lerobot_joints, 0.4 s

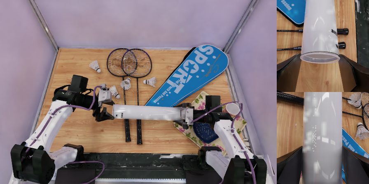R joints 0 57 28 -32 -66 -88, 207 -169 132, 22 91 -36, 89 -3 46, 64. L joints -12 65 52 -54 60 62, 193 131 198, 3 -89 -46, -100 -5 3, 65. Camera -162 14 982, 50 0 -86, 1 -100 1
{"right_j1.pos": -0.3, "right_j2.pos": 56.6, "right_j3.pos": 28.0, "right_j4.pos": -32.4, "right_j5.pos": -66.0, "right_j6.pos": -88.0, "right_grip.pos": 74, "left_j1.pos": -11.9, "left_j2.pos": 64.9, "left_j3.pos": 52.4, "left_j4.pos": -53.6, "left_j5.pos": 60.0, "left_j6.pos": 61.5, "left_grip.pos": 75}

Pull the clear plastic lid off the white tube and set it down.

{"right_j1.pos": -1.0, "right_j2.pos": 56.9, "right_j3.pos": 28.1, "right_j4.pos": -32.3, "right_j5.pos": -59.1, "right_j6.pos": -89.1, "right_grip.pos": 50, "left_j1.pos": -6.2, "left_j2.pos": 65.9, "left_j3.pos": 56.6, "left_j4.pos": -63.8, "left_j5.pos": 59.9, "left_j6.pos": 69.7, "left_grip.pos": 60}
